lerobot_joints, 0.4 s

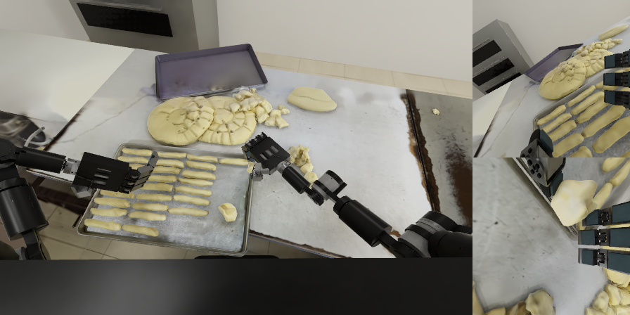R joints 117 -73 -116 -44 -6 -17 17, 540 -79 78, -3 -5 -100, -100 5 3, 53, tips -110 -58 136, -119 -123 131, -90 -138 131, -67 -158 128. L joints -79 -65 -148 103 -75 -124 -20, 477 417 233, 90 31 -32, 31 -95 -4, 114, tips -111 41 144, -161 174 130, -136 197 129, -109 215 122. Torso joints 308. Base. Camera 43 2 896, 56 0 -83, -1 -100 0
{"right_j1.pos": 116.8, "right_j2.pos": -73.4, "right_j3.pos": -116.4, "right_j4.pos": -43.9, "right_j5.pos": -5.6, "right_j6.pos": -17.5, "right_j7.pos": 16.7, "right_grip.pos": 46, "right_thumb_x.pos": -110.1, "right_thumb_y.pos": -58.5, "right_thumb_z.pos": 135.6, "right_index_x.pos": -118.8, "right_index_y.pos": -123.4, "right_index_z.pos": 130.7, "right_middle_x.pos": -90.5, "right_middle_y.pos": -137.8, "right_middle_z.pos": 130.6, "right_ring_x.pos": -67.3, "right_ring_y.pos": -157.9, "right_ring_z.pos": 128.1, "left_j1.pos": -79.5, "left_j2.pos": -65.0, "left_j3.pos": -148.3, "left_j4.pos": 103.0, "left_j5.pos": -74.6, "left_j6.pos": -123.5, "left_j7.pos": -19.5, "left_grip.pos": 100, "left_thumb_x.pos": -111.4, "left_thumb_y.pos": 41.3, "left_thumb_z.pos": 144.1, "left_index_x.pos": -160.7, "left_index_y.pos": 174.0, "left_index_z.pos": 129.8, "left_middle_x.pos": -136.1, "left_middle_y.pos": 196.9, "left_middle_z.pos": 129.3, "left_ring_x.pos": -108.5, "left_ring_y.pos": 214.6, "left_ring_z.pos": 121.8, "t1.pos": 307.5, "forward.pos": 0.0, "left.pos": 0.0, "turn_left.pos": 0.0}

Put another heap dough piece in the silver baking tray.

{"right_j1.pos": 117.8, "right_j2.pos": -79.4, "right_j3.pos": -125.0, "right_j4.pos": -43.8, "right_j5.pos": 7.5, "right_j6.pos": -14.7, "right_j7.pos": 3.8, "right_grip.pos": 46, "right_thumb_x.pos": -110.5, "right_thumb_y.pos": -57.9, "right_thumb_z.pos": 135.9, "right_index_x.pos": -118.7, "right_index_y.pos": -123.1, "right_index_z.pos": 130.0, "right_middle_x.pos": -90.5, "right_middle_y.pos": -137.7, "right_middle_z.pos": 130.6, "right_ring_x.pos": -67.7, "right_ring_y.pos": -158.5, "right_ring_z.pos": 128.1, "left_j1.pos": -79.5, "left_j2.pos": -65.0, "left_j3.pos": -148.3, "left_j4.pos": 103.0, "left_j5.pos": -74.6, "left_j6.pos": -123.5, "left_j7.pos": -19.5, "left_grip.pos": 100, "left_thumb_x.pos": -111.6, "left_thumb_y.pos": 41.4, "left_thumb_z.pos": 144.0, "left_index_x.pos": -160.5, "left_index_y.pos": 173.7, "left_index_z.pos": 129.9, "left_middle_x.pos": -136.1, "left_middle_y.pos": 196.9, "left_middle_z.pos": 129.3, "left_ring_x.pos": -108.6, "left_ring_y.pos": 214.7, "left_ring_z.pos": 121.8, "t1.pos": 307.5, "forward.pos": 0.0, "left.pos": 0.0, "turn_left.pos": 0.0}
